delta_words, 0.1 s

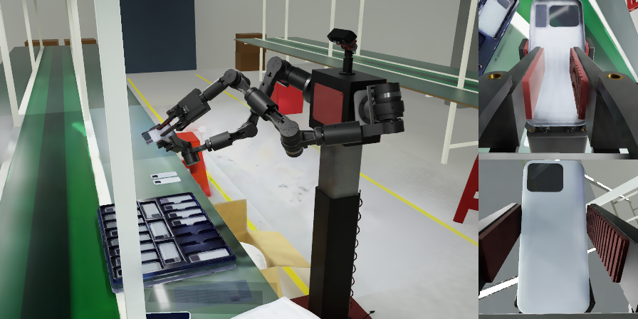R -330 543 1768, -21 -42 -88, 51 73 -46, 54. L -304 522 1764, -76 62 17, -49 -73 47, 22. Camera 871, 0 34 94, 100 0 0

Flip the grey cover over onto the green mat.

R tipaway 0 close 6 L right 3 up 2 near 1 open 2
